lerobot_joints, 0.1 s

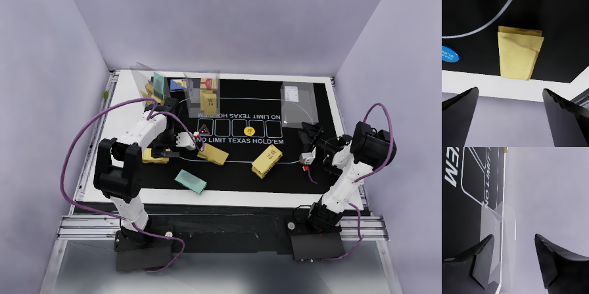R joints -30 120 30 65 -79 -113, 381 -341 70, 65 76 -6, 5 4 100, 57. L joints -20 104 76 -60 -9 74, 330 259 90, 9 15 -98, -100 4 -9, 86. Camera -147 67 933, 48 -6 -88, -8 -100 2
{"right_j1.pos": -30.2, "right_j2.pos": 120.2, "right_j3.pos": 30.2, "right_j4.pos": 65.4, "right_j5.pos": -79.1, "right_j6.pos": -113.2, "right_grip.pos": 66, "left_j1.pos": -19.9, "left_j2.pos": 103.9, "left_j3.pos": 75.7, "left_j4.pos": -60.0, "left_j5.pos": -9.1, "left_j6.pos": 74.0, "left_grip.pos": 100}

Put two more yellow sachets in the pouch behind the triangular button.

{"right_j1.pos": -30.2, "right_j2.pos": 120.2, "right_j3.pos": 30.2, "right_j4.pos": 65.4, "right_j5.pos": -79.1, "right_j6.pos": -113.2, "right_grip.pos": 65, "left_j1.pos": -19.6, "left_j2.pos": 106.2, "left_j3.pos": 75.2, "left_j4.pos": -61.3, "left_j5.pos": -8.8, "left_j6.pos": 76.0, "left_grip.pos": 100}
